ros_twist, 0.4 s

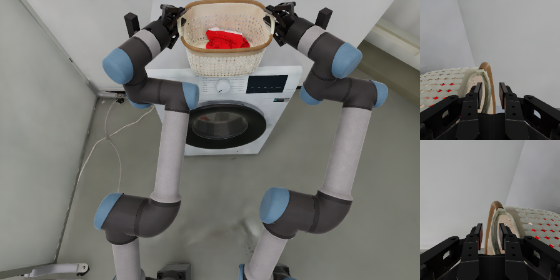R 851 -153 1021, 83 54 -13, -7 -12 -99, 25. L 853 127 1020, 84 -53 -13, 9 -10 99, 25. Camera 224 58 1468, 41 -1 -91, -4 -100 0

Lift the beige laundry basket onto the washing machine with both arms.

right_twist: {linear: {x: 0.000, y: 0.001, z: 0.000}, angular: {x: 0.00, y: 0.01, z: 0.00}}
right_gripper: {position: 0.025}
left_twist: {linear: {x: 0.001, y: 0.001, z: 0.000}, angular: {x: 0.00, y: 0.00, z: 0.00}}
left_gripper: {position: 0.025}
